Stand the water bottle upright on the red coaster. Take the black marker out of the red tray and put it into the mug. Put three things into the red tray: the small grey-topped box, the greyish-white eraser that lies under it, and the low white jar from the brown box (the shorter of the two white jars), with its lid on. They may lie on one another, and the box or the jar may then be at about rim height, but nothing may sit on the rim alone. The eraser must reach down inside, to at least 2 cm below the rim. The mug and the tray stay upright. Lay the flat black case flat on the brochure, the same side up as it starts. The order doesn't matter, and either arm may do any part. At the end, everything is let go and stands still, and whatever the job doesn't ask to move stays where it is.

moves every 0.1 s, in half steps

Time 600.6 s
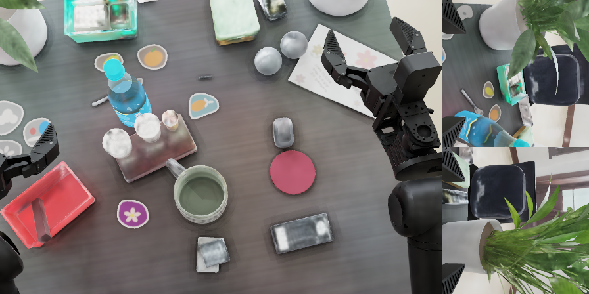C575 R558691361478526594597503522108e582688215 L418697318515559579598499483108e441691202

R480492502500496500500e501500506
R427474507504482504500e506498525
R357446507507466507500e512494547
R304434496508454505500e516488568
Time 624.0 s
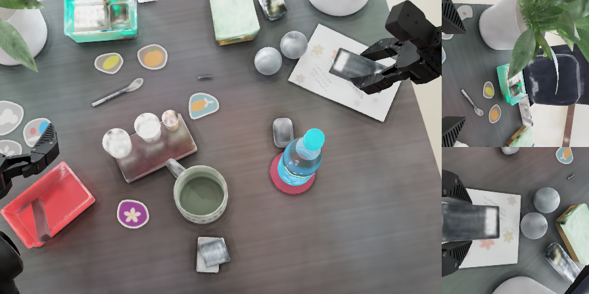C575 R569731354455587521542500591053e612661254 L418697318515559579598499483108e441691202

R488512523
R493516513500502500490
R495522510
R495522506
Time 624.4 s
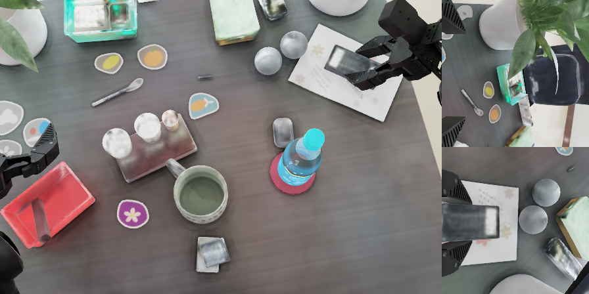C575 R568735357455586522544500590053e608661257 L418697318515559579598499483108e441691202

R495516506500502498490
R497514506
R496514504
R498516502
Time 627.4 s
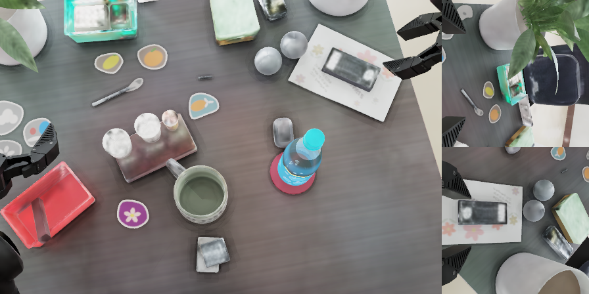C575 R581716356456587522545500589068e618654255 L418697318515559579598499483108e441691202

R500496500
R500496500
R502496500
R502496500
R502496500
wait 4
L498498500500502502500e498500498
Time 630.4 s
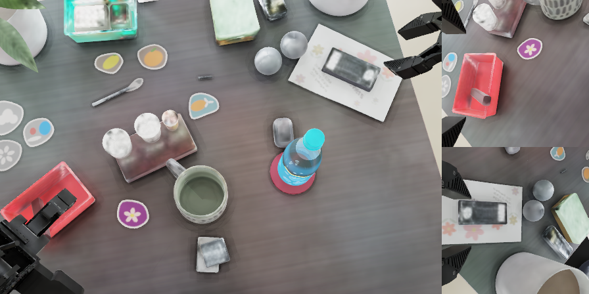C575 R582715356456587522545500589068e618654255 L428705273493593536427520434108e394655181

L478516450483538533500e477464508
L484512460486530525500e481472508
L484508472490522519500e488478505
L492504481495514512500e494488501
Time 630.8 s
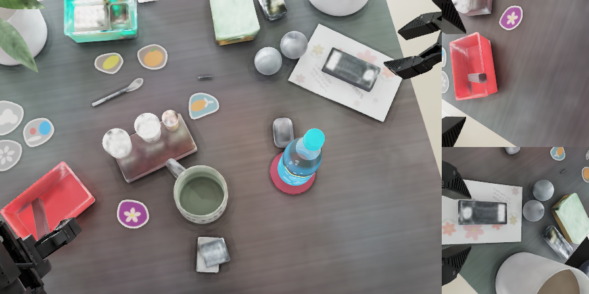C575 R582715356456587522545500589068e618654255 L425707266484594530414502449108e390650182

L497502492497504506500e498494500
hold
hold
hold
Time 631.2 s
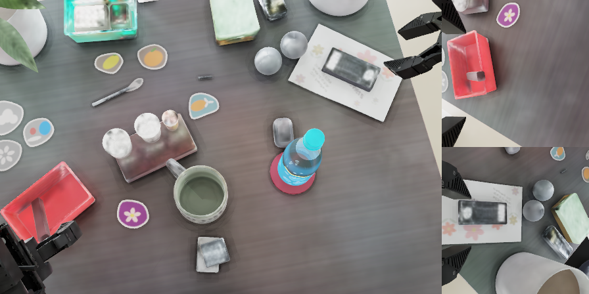C575 R582715356456587522545500589068e618654255 L424707265483594529413500450108e390649183

hold
L496508504
L495516506
L491530509500500498475
L491540511500500498475e489480509
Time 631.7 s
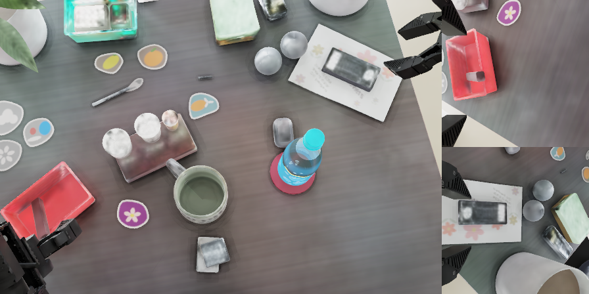C575 R582715356456587522545500589068e618654255 L423711267483594531413501450099e390649183

L489548513498498500460e487478515
L487552511498498502468
L487550511498498500468
L489546509498500500480
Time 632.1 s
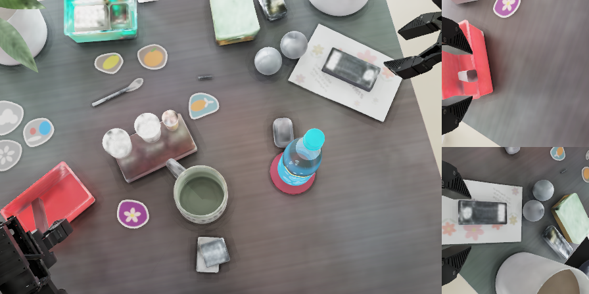C575 R582715356456587522545500589068e618654255 L421721270483594530413500450057e388647186

L491536511500500500488
L493530507
L493522505
L496516504
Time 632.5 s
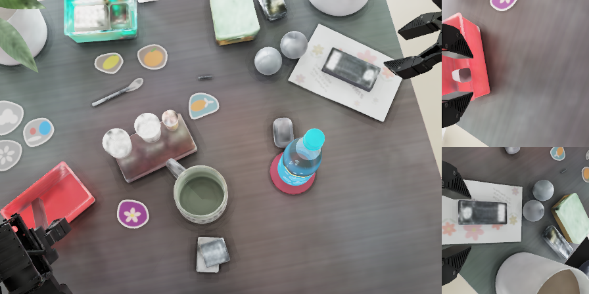C575 R582715356456587522545500589068e618654255 L420726271483594530413500450049e388648188

L498508502498500500460
L498502500500500500460
L498500500500498500462
L500500500500498500480
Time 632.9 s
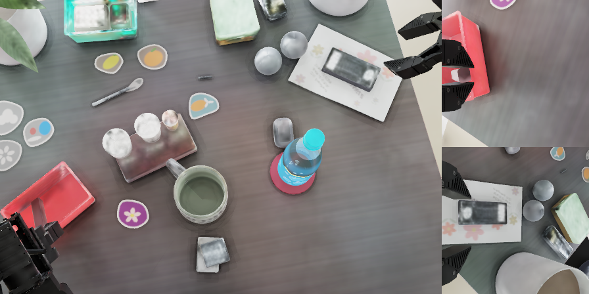C575 R582715356456587522545500589068e618654255 L420727272483594530414500450021e388648188

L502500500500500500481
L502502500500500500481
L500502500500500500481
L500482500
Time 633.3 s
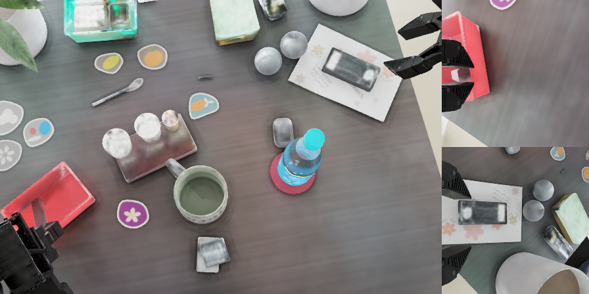C575 R582715356456587522545500589068e618654255 L420727271483594529414500450021e388648188

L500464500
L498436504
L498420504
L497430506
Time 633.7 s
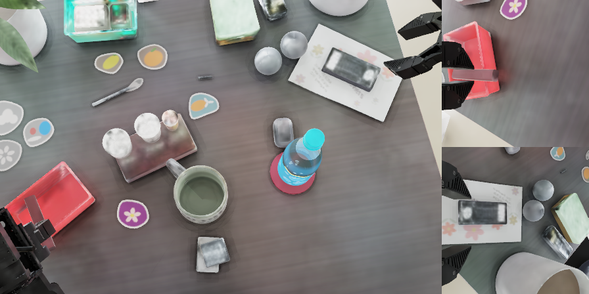C575 R582715356456587522545500589068e618654255 L420714271483594529414500449010e387645188

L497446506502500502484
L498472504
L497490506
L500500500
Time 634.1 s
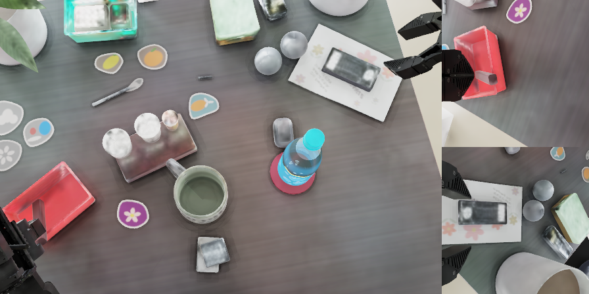C575 R582715356456587522545500589068e618654255 L420709272483594529414500449000e386644188

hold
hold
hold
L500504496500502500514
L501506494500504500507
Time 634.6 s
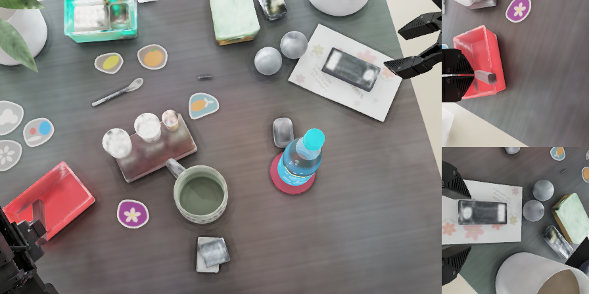C575 R582715356456587522545500589068e618654255 L420710271483594529413499450004e387645188

L501510492500506498518
L499514490500508500513
L497518486500508500526e501496484
L499520486500508500520
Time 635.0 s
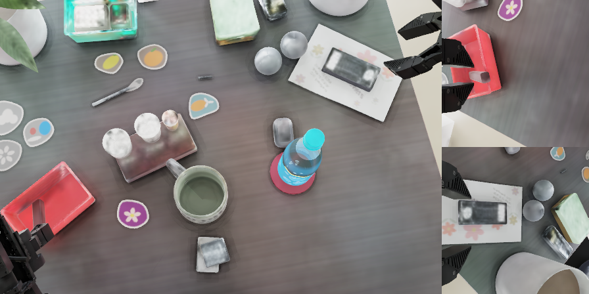C575 R582715356456587522545500589068e618654255 L420713269485594531410500455027e387645185

L497528490500508500526
L497534494500508498518
L492542499498504500511
L493548505
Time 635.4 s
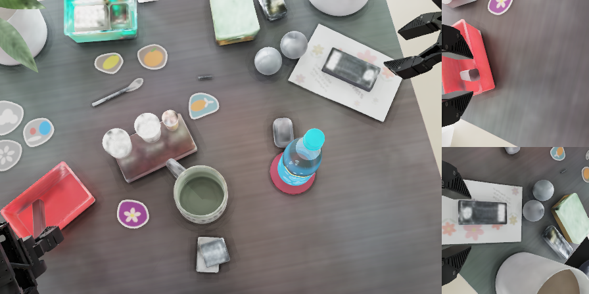C575 R582715356456587522545500589068e618654255 L419719268486594532409500459047e388645183

L493542509
L493534507
L495524508
L497516506
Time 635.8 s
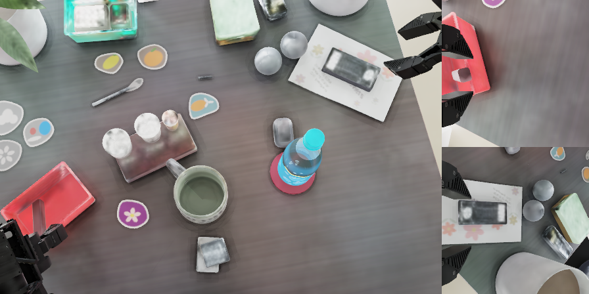C575 R582715356456587522545500589068e618654255 L419726270486594531409500460048e387645186

L498508504500500500460
L496502502500500500460
L498500502500500500462
L498500502500500500481
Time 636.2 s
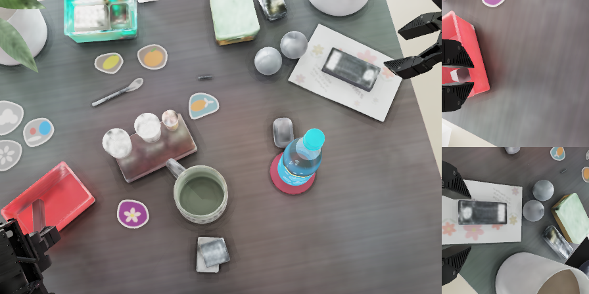C575 R582715356456587522545500589068e618654255 L419727270486594531409500460021e387645187

L498500500500500500480
L498500500500500500480
L498482500
L498464502
